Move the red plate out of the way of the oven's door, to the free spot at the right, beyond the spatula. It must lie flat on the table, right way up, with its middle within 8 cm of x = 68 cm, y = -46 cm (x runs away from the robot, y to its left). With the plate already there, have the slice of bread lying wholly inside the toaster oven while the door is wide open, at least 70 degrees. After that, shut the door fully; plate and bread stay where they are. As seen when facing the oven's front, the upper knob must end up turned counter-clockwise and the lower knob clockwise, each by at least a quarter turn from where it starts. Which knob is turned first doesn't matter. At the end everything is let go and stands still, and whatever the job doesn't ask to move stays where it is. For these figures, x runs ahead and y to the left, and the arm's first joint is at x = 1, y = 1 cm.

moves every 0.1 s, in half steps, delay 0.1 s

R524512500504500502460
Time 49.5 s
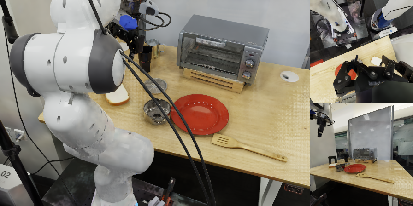C543 R474666484475596486424490564087e464594378

R548524501508500507460
R574538501511500509460
R590550499513500511460
R594554497515500511462
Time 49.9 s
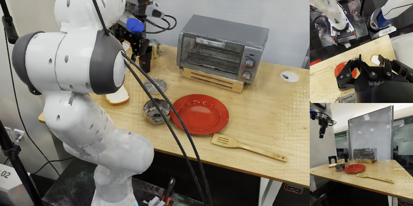C543 R482669485472596490425485564057e465593378

R592554497515500511471
R588552498517500511480
R586552498517500511490
R558538500513500509500
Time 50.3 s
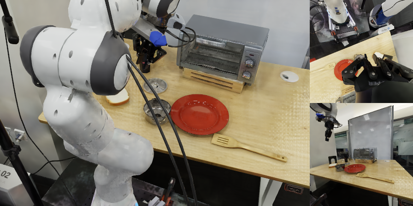C543 R494675485468595496425478563028e467593380

R558536500513500509500
R562538503513500511500
R574542503517500511500
R556534502513500511500
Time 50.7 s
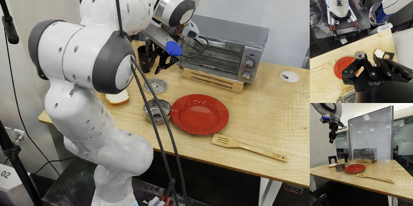C543 R504680485465594501426472561028e469592382

R560538502513500511500
R564538503513500511500
R576542506517500511500
R560532504513500509500
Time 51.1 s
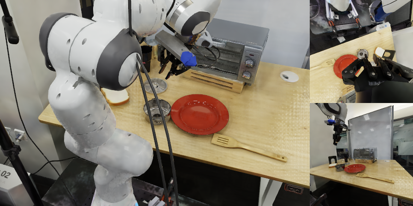C543 R515687485460591507428464559028e473592387

R566532505513500509500
R570532509513500509500
R583536512515500511500
R567528511513500509500
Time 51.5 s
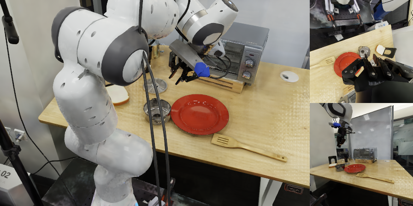C543 R524692485456589512429458557028e478592392

R571532511513500509500
R575534512513500509500
R585536512515500509500
R570528509512500507500
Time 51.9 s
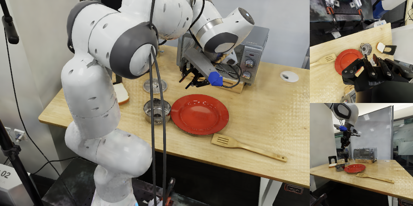C543 R532697485453587516431452555028e482593399

R574532509511500509500
R576532510513500511500
R585534510515500513500
R566526505511498511500
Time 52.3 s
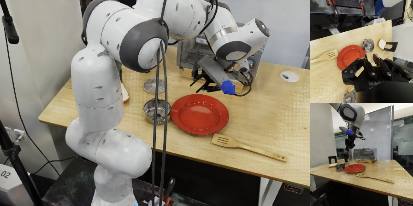C543 R543702486451584522433447552028e488594406

R570528505511498511500
R572530507513498511500
R582532508515498513500
R566524505511498511500
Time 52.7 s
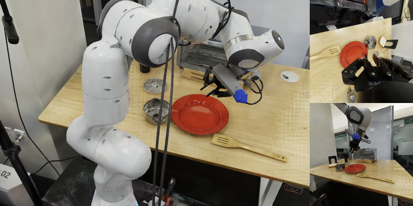C543 R553707486448581526435442549028e495598414

R572528505513498511500
R576530508513498513500
R584534508515498513500
R568526507513498511500
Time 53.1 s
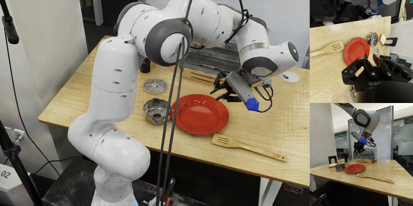C543 R563712486444577531438437546028e504604421

R570534507513498511500
R572538509513498511500
R579542510515498513500
R578556510515498513500
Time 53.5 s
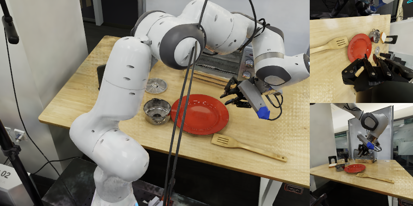C543 R574718486441573535441431543028e515613427

R574570509515498513500
R567578511515496511500
R551582512513496509500
R537578513512496507500
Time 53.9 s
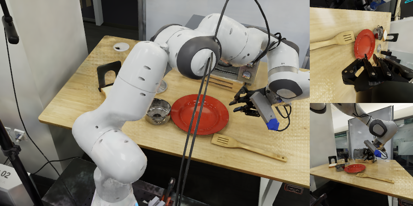C543 R582728486438569539444427539028e524622430

R525566514510498507500
R517550513508498507500
R515534511508498505500
R511524509506500502500
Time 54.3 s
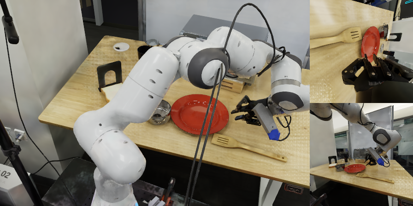C543 R585740487436566539445425537028e531632432

R508518507506500502500
R506514506506500502500
R506514506506500502500
R506514506506502502500
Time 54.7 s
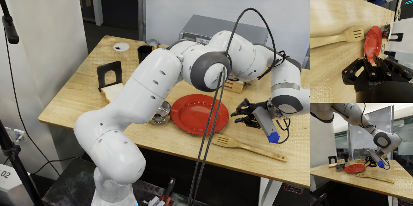C543 R586744488436566539445425537028e532635433

R506516504506502502500
R506516504506502500500
R508512505506502500500
R508506507506502500500
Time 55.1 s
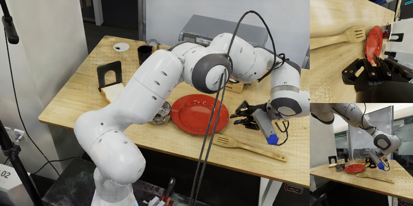C543 R585747488435565539446424536028e533637433

R510502507506502498500
R510498507506502498500
R510498505
R508498505
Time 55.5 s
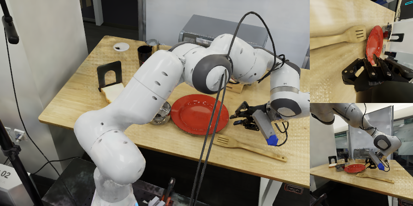C543 R585747488435565539446424536028e533637433

R508498503
R504500502
hold
hold
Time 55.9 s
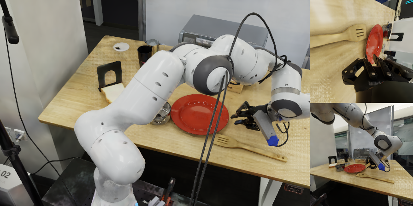C543 R586747488436564541446424535028e534637432

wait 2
R488516499
R478534498
R478532498
R468534500
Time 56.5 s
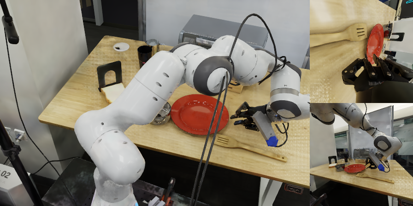C543 R585749489436564541446423534028e534638433

R464528501
R464522503
R464516505
R465510507
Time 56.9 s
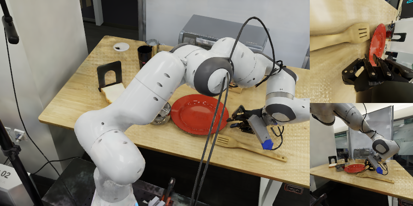C543 R582753490435564541446423534028e534639434

R468506506
R472500502
R472498502
R472496502
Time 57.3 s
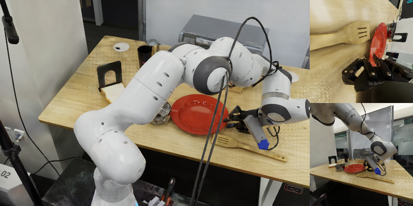C543 R580756491435564541446423534028e533639435

R470496504
R470494502
R474492500
R478488496
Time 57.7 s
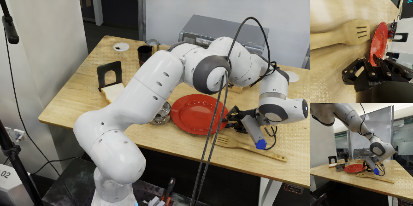C543 R578757493435564541446423534028e533639436

R482488495
R482488493
R482488493
R484488493
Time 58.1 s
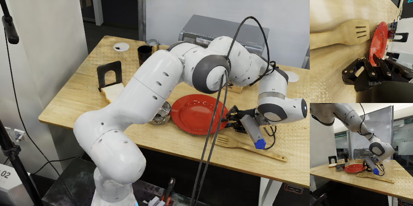C543 R577756493435564541446423534028e532638436

R486490493
R492496493
R496500494
R498502496
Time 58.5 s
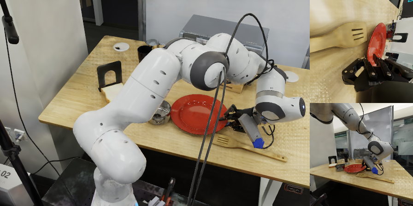C543 R576755492436564541446424535028e531635435

hold
hold
R504500502
R504500502
R504500502
R504500502
R504500502
R504500502
R504500502
R504500502
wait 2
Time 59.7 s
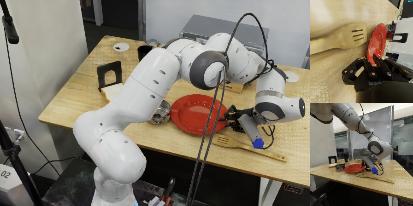C543 R576755492436565541445424535028e530635436

hold
hold
hold
R500504500500500502471
R500504500500500502471
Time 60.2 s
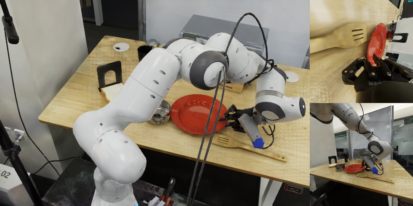C543 R576755492436565541445424535027e530635436

R498502500500500502474
R498500500500500502483
R498500500500500502491
R500500500498500500491
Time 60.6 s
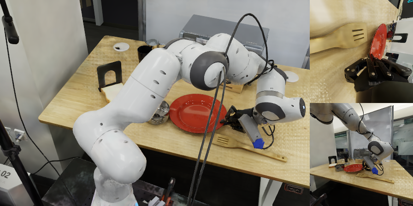C543 R576755492435564541446423534009e531636436

R500502500498500500491
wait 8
R526500504500502500491
R550498508500506500491
R578498506500512500491
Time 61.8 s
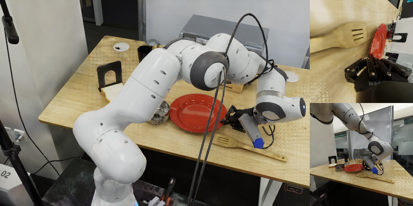C543 R577755493435564541446423535009e532637435

R598500499500518500492
R609502490502524500492
R613504484502528500491
R612504480504528500491
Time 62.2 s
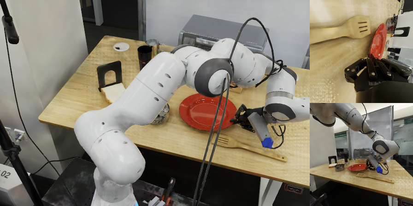C543 R588754493439565545449424540009e535641434

R610504480504526500491
R610504480504526500491
R608504480502524500492
R608504480502524500492
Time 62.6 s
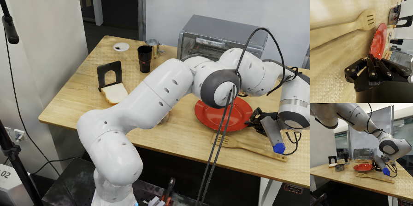C543 R603754489446565553454424546009e541647429

R608504478504524500492
R606506478504528500491
R606506474504530500491
R598506473504534500491
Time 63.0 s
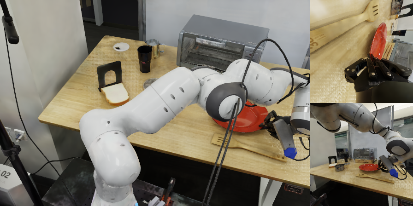C543 R617754485453565559460424552009e545654424

R594504475502536500492
R590504478502538498492
R588504482502538498492
R583506484502538498492
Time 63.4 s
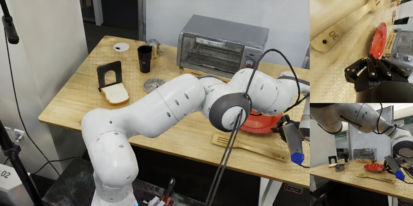C543 R629754481462565566470424557008e548658420

R579506486500538498492
R563506489500530498492
R557506490500526498492
R553508492500524498492
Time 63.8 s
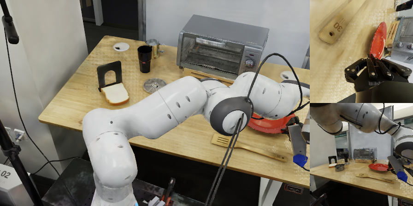C543 R638754479472564571479424561008e549659418

R551508492500524496492
R545508491500522496492
R541508493500520498492
R537508493502518498492
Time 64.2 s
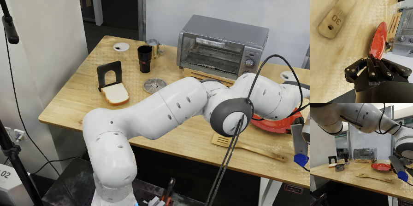C543 R643754479479565573484424563008e549660417

R535508491502518498492
R537510491500518498492
R535510489500518498492
R529508490500514498492
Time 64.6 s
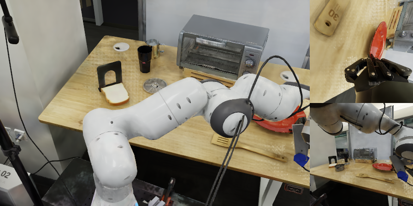C543 R646754479483564575488423563008e549660417

R523508492500510498492
R519510491500508498492
R517510491500508496492
R517510491500508496492
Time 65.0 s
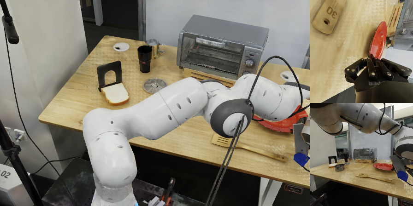C543 R647754479485564575489423563008e549660417

R517510491500506498492
R511508491
R507508490
R505506492
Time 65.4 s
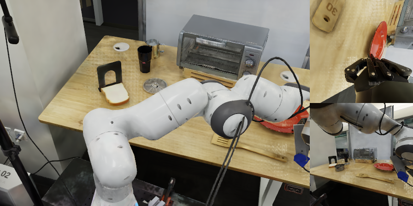C543 R649754479487564576490423563008e549661417

R502504496
hold
hold
hold
R500502500498500498523
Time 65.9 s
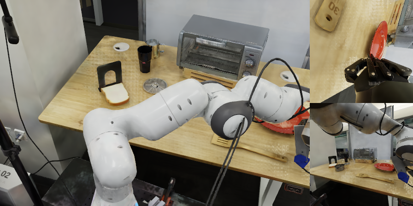C543 R649755478487564576491423563008e550661416

R500502500498500498523
R498502500498500500522
R492494505500496500514
R493488508502496500505
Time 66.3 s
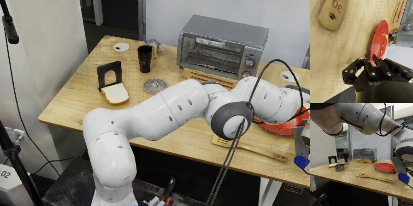C543 R650757477489565575491424564028e550661416

R494488506
R494490504
R494490500
R492492499
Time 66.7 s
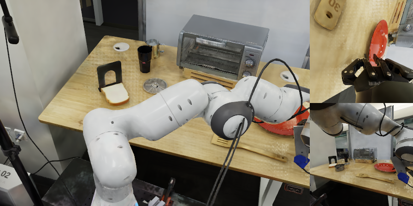C543 R650756478489565575490424564031e550662417

R494492498
R494492498
R496494496
R498496496
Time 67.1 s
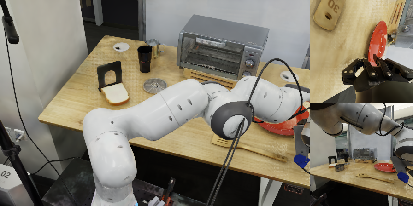C543 R650755478488565575490424564031e550661417

R498498498
hold
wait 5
R502498476
R505494456
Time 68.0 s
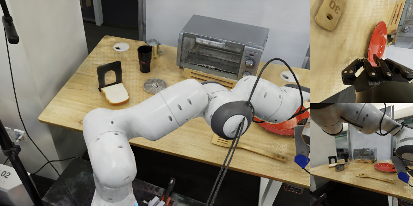C543 R650755478488565575490424564031e550661416

R504468446
R502444446
R490404471
R478372498498502502500
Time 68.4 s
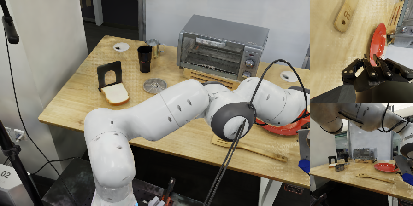C543 R651751471487564576490423563031e550658414

R455362533492504505500
R436366557485508509500
R418382578479514515500
R409396588477518516500
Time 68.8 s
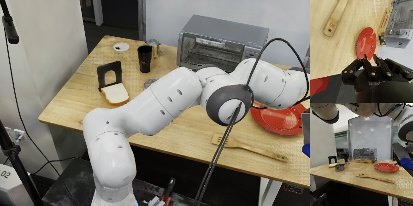C543 R646732474486565575491424564031e544643415

R407408587475520516500
R410414584475522514500
R410420582475522514500
R412422582475522514500
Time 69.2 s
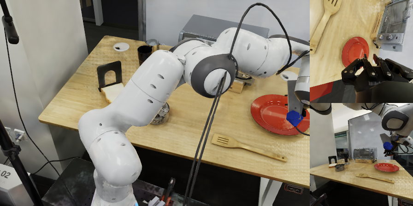C543 R632717489484572568500431572031e533627423

R422434575477522512500
R435446567479522511500
R445456560481520509500
R469472540488518505500
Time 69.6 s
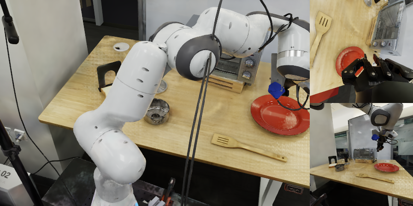C543 R618706501482577561509439579031e522618426

R471474542488516503500
R468474548488516503500
R462470559486518505500
R472472552488516503500
